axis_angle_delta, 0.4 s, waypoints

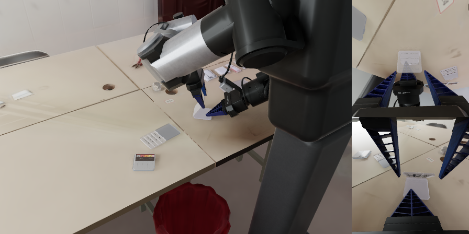R 309 45 12, 50 70 -50, 81 -58 0, 0. L 335 51 64, -21 -23 -95, 76 -65 -1, 81. Camera -401 645 727, 66 -42 -62, -54 -84 1

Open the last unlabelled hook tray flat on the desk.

right rotation: -0.84 0.55 0.02 0.1
left position: 0.9 -1.9 0.0; rotation: 0.73 -0.67 -0.10 14.6; gripper: 8.2
